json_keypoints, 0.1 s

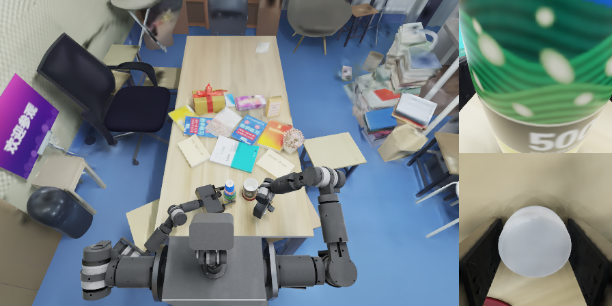R 361 -221 17, 0 0 -100, -83 56 0, 40. L 425 -44 75, 41 -86 -31, -90 -43 0, 86. Camera -157 -41 1295, 57 -1 -82, -1 -100 0
{"right": {"points": [361.9, -220.5, 137.1, 386.4, -237.3, 17.0, 336.3, -203.7, 17.2]}, "left": {"points": [375.3, 58.8, 111.6, 377.0, -67.1, 74.6, 472.5, -21.2, 74.9]}}

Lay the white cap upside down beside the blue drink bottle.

{"right": {"points": [362.0, -220.5, 137.1, 369.6, -226.1, 17.1, 353.0, -214.9, 17.1]}, "left": {"points": [375.4, 58.7, 111.9, 377.1, -67.2, 74.9, 472.6, -21.3, 75.1]}}
